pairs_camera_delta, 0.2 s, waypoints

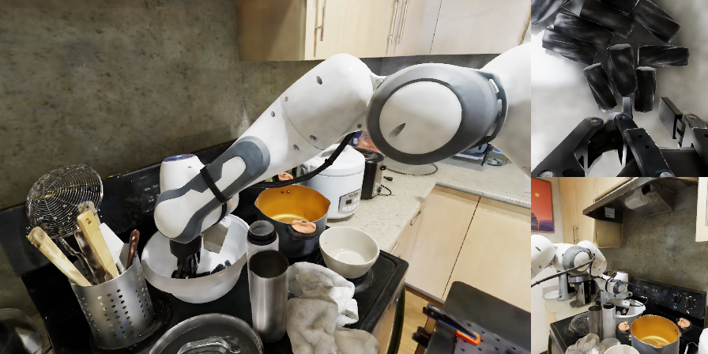R -197 281 672, -2 93 38, -6 38 -92, 28. Camera 542, -2 -91 -42

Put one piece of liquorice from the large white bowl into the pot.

position x=+3 y=-1 z=+0 rotation rx=-0.1 ry=-0.1 rz=+0.0 grip=+1
